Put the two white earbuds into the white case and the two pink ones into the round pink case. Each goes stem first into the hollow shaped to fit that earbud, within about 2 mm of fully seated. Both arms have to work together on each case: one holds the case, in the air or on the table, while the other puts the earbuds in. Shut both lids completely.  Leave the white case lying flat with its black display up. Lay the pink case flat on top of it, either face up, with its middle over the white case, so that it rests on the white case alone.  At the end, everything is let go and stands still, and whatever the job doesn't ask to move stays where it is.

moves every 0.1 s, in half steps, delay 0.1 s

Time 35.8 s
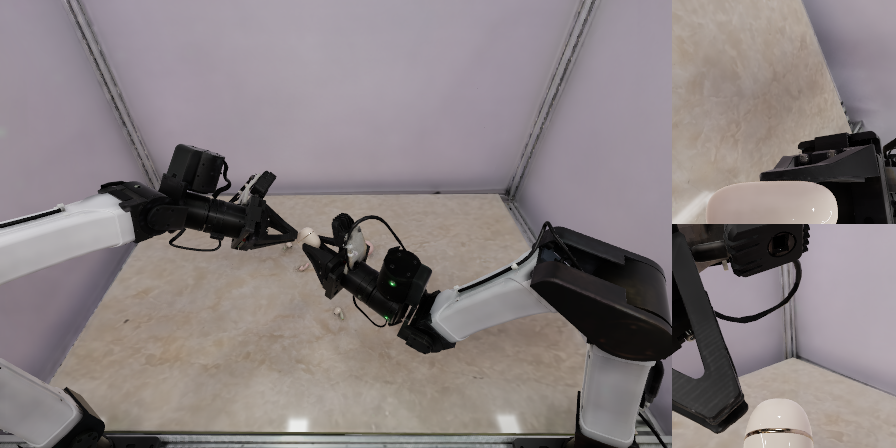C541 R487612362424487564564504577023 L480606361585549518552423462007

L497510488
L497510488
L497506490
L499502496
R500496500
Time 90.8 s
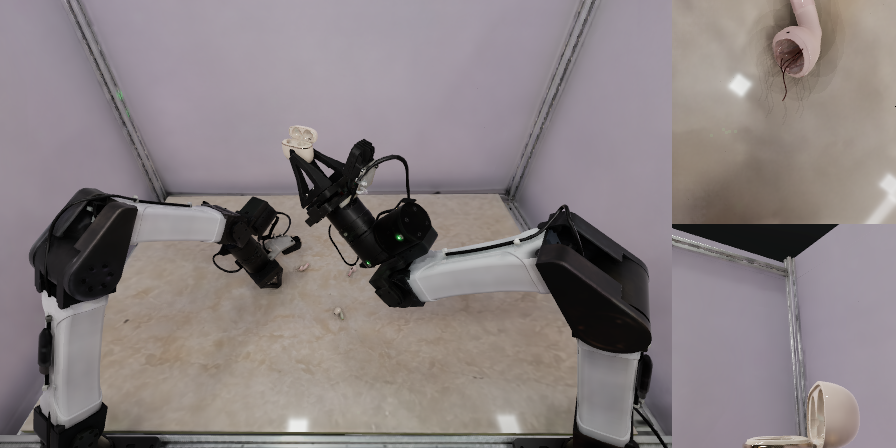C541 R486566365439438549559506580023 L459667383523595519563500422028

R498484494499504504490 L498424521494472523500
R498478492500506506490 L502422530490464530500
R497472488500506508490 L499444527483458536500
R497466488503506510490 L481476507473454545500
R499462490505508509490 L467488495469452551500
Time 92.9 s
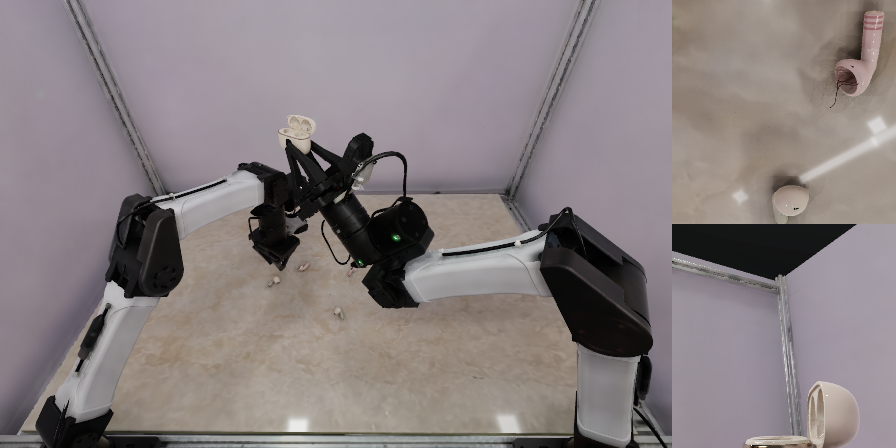C541 R485561363444434551562508578023 L461656387491599507581511442028

L502496499
L502496499
L501496498
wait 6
L497510497496496501500
L496522493493490504500
L495536491490486507500
L495548489488482508500
L495558489488482508500
L495568489486484508500
L495568489486488508500
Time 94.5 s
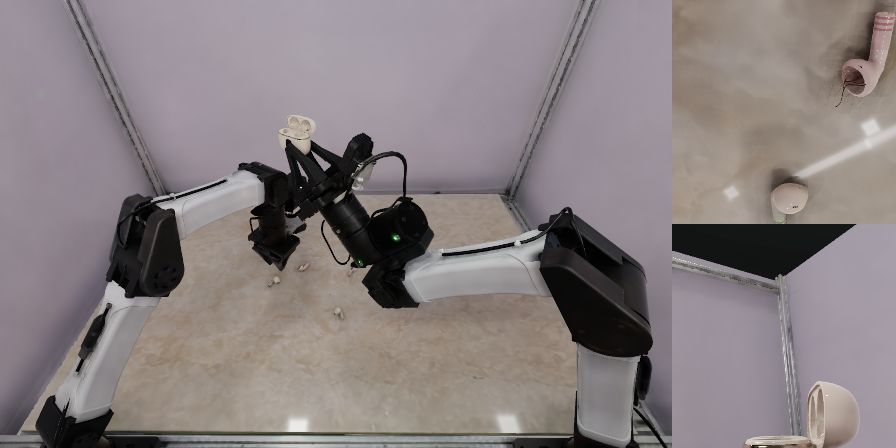C541 R485561363444434551562508578023 L461656387490599506584511447028

L495566489488492508500
L497564490490494507500
L497564490489496505500
L495564489489496505500
L496566493489496505500
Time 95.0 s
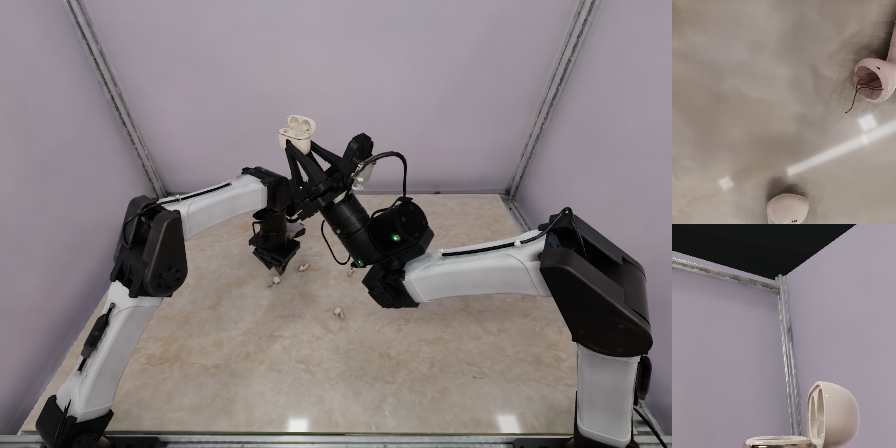C541 R485561363444434551562508578023 L460659386488599503585512449028

L498568492491496505500
L500564494491496505500
L500560494491496505500
L498554494491496505500
L498552494491496505500
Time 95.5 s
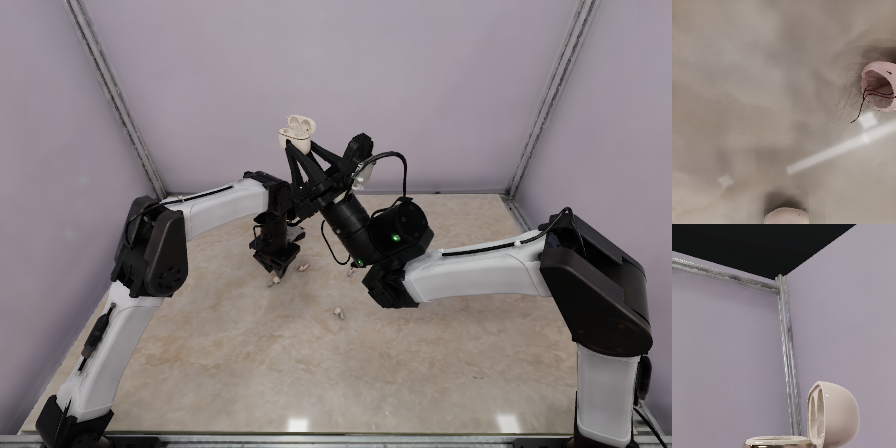C541 R485561363444434551562508578023 L460662385488599502585512449028

L498552494491498505500
L498552494491498505500
L498546494493498504500
L499530496
L501510498
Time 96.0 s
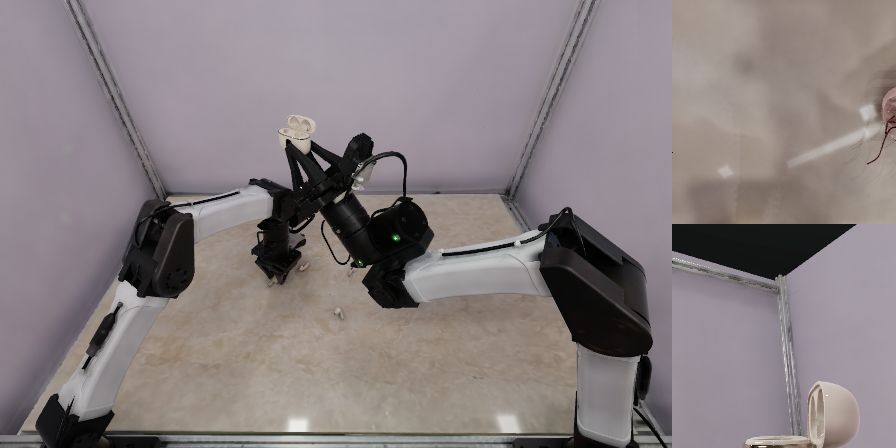C541 R485561363445434551562508578023 L459668385486599499586512450028

hold
L502502499499498498482
L500502500499498498482
L499502498500500500488
L499500496498500501492
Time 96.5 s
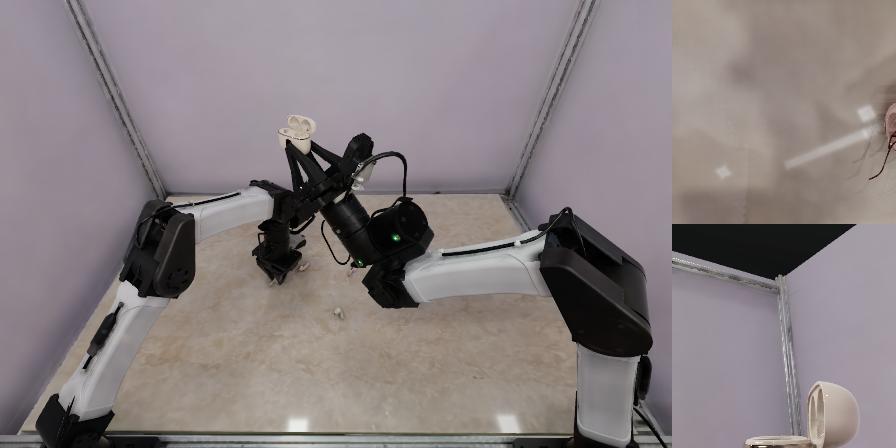C541 R485561363445434551562508578023 L460668385486599499586512450018

L499500496498500501492
L498500499498500501492
L499502496
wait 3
L496482493
L493464491
L496438487503502497490
R502500499 L497414482509502495490
R504500501 L502386479518504489490
